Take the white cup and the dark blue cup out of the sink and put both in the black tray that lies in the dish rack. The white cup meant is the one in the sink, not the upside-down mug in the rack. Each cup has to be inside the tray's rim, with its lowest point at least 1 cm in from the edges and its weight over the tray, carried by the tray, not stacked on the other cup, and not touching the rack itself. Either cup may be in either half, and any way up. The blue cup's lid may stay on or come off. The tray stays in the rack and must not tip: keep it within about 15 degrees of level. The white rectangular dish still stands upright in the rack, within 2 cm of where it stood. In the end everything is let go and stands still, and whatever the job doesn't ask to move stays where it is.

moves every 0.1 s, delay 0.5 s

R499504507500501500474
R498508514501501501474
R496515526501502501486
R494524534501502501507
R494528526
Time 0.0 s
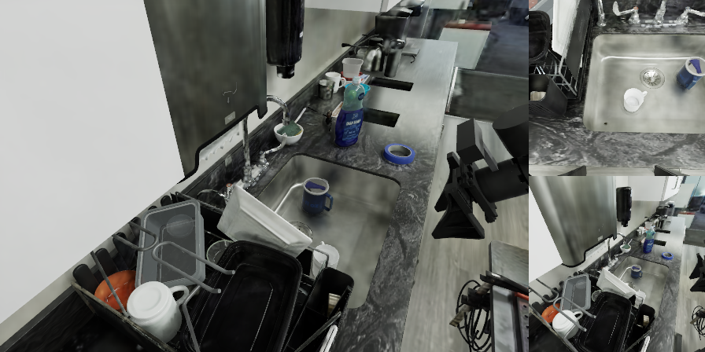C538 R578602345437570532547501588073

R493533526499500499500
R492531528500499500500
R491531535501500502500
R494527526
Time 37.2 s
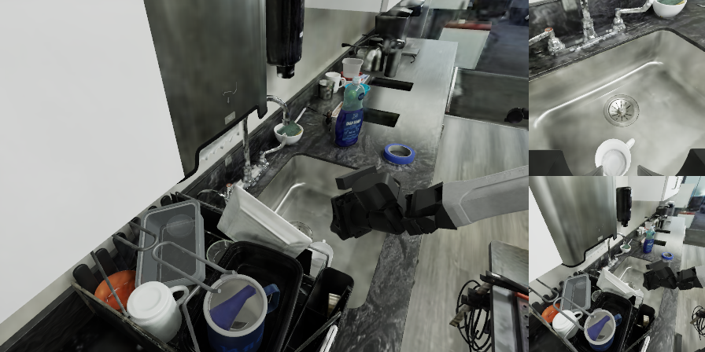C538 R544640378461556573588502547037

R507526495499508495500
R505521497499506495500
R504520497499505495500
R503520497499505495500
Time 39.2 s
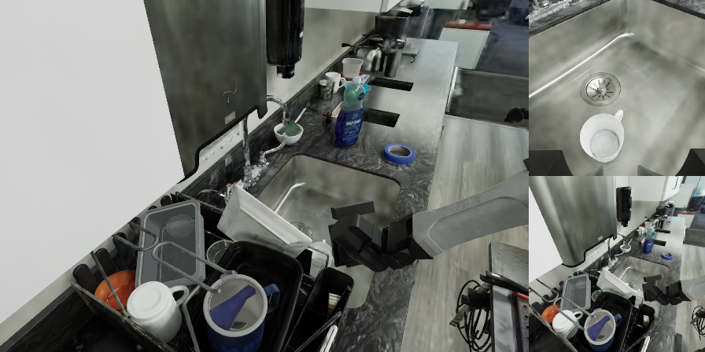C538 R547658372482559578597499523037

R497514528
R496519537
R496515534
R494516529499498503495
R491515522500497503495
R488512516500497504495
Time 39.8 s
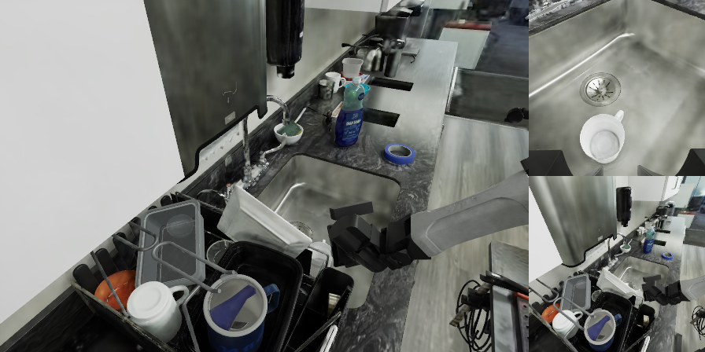C538 R546659373483559579597498523037

R490515512500497503500
R492514509499497503500
R492513509500497504500
R494512509500497504500
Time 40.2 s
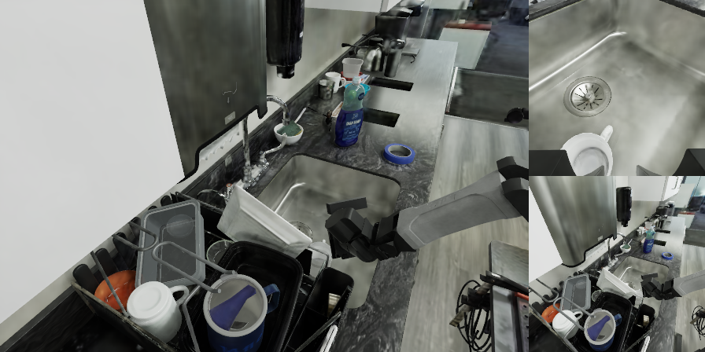C538 R548665383487560579598496520034

R495510508500498504500
R495509507500498503500
R495509506499498503500
R495509506499498503500
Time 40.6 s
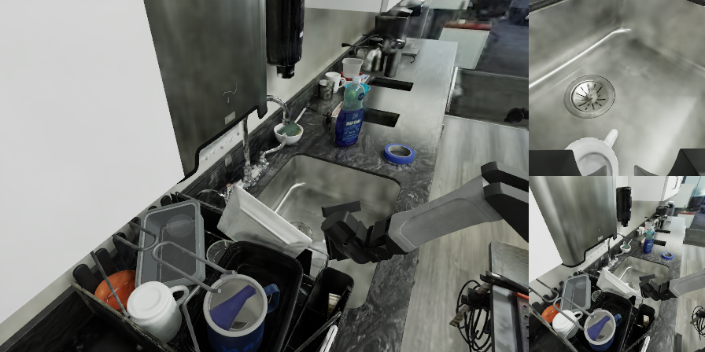C538 R546671386485560579598496521029

R495508507499498503500
R495505506500498503500
R496503506500498503500
R496502504500498503500
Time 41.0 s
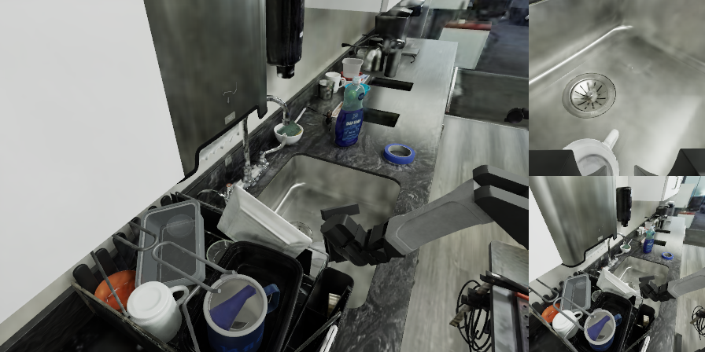C538 R546674387485560579598496522029

R497502504499498503500
R497502504499499503500
R498502503
R499502503
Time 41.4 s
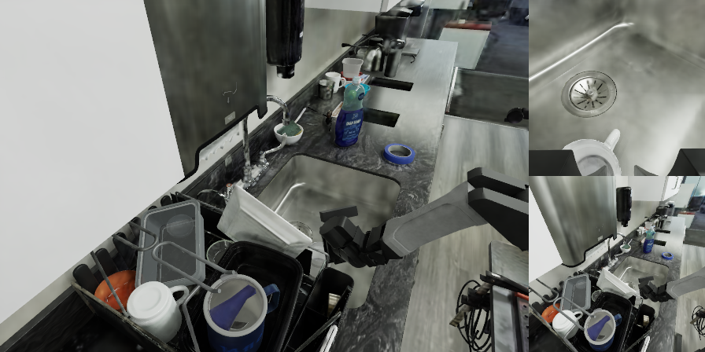C538 R546676388484560579597496522029

R499502502
hold
hold
R501502499
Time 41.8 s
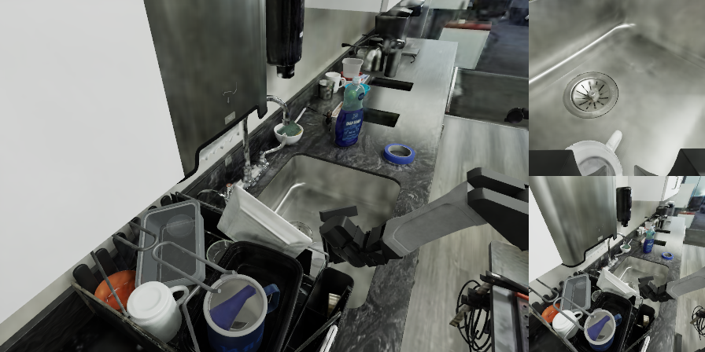C538 R545676388483559579597498522029

hold
hold
hold
hold
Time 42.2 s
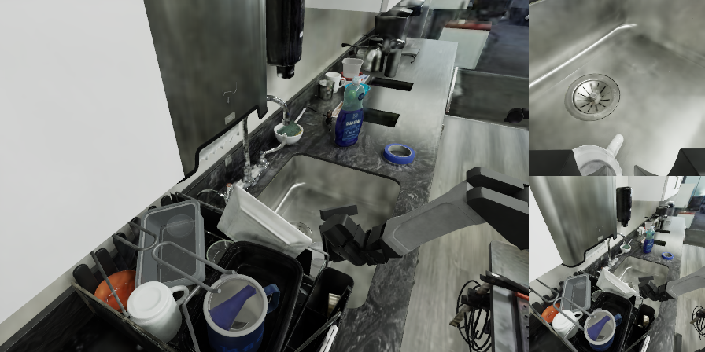C538 R544676389482559578597500523029

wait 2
R501500499500500499495
R501500499500500499495
R501500499500500499490
R501500499500500499490
R501500499500500499495
R501500499500500499495
R502500500500500499493
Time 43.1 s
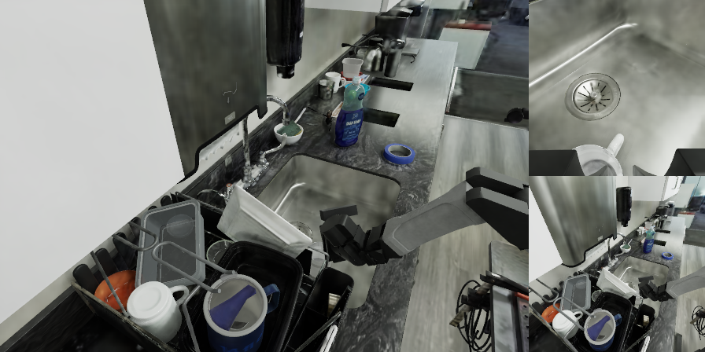C538 R544677389482559578597500523024

R502501500500500499495
R502500500500500499495
R502500499500500499495
R502501499500500499495
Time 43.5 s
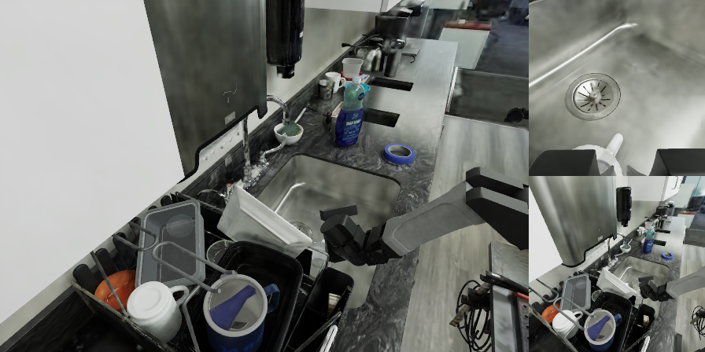C538 R544677389482559578597500523011

R502501500500500499505
hold
hold
hold
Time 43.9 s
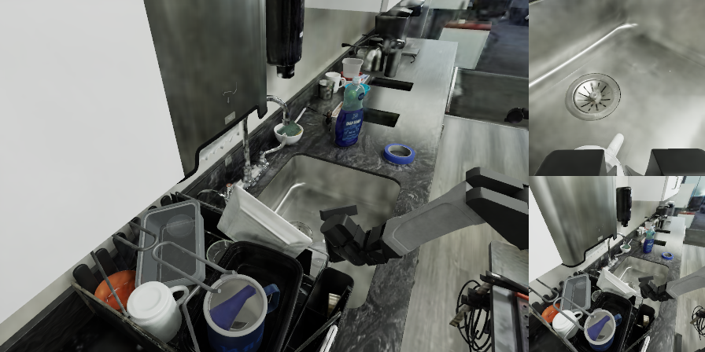C538 R544677389481559578597500523007

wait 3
R501494499
R501489499
R501489500
R502489500
R502489500
R501489500
R501489500
R501489500
R500490500
R498491500
R496492501
R496493502501500503500
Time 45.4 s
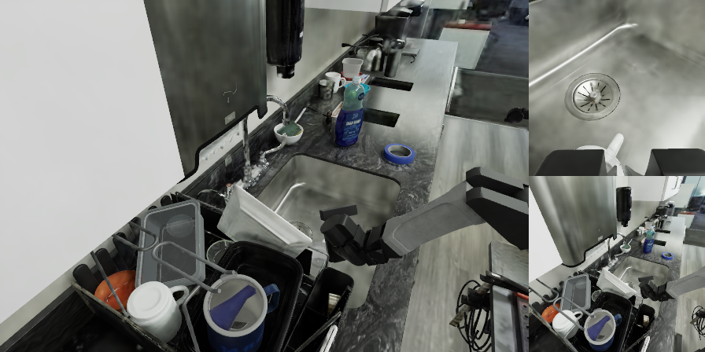C538 R545677389482560578597499523007

R495493503501500503500
R495494503501500503500
R494494502501500503500
R494495502501500503500
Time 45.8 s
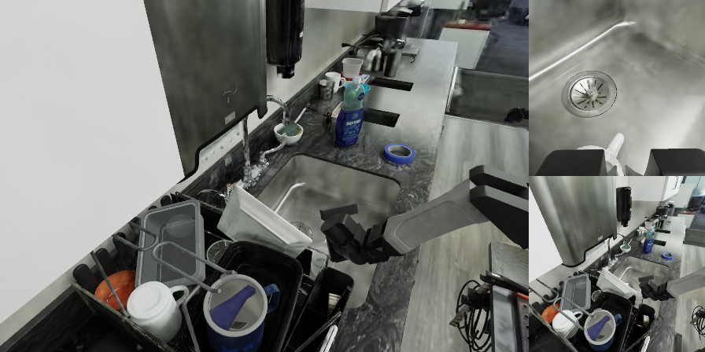C538 R546676388484561578597496523007

R495495502501500503500
R495495502501500503500
R495495502501500503500
R495496502
R496498502
R497499501
R498500500
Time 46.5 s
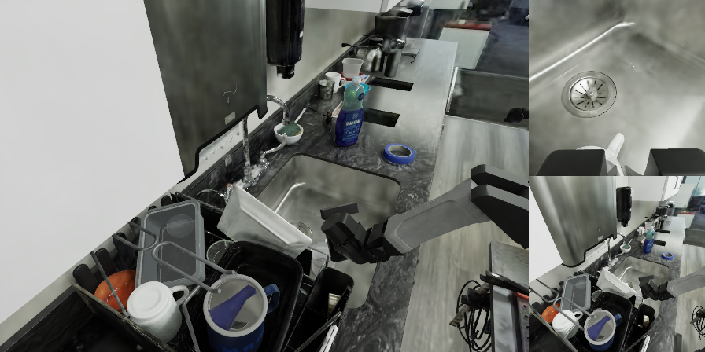C538 R546675388483561578597497523007

hold
hold
hold
hold
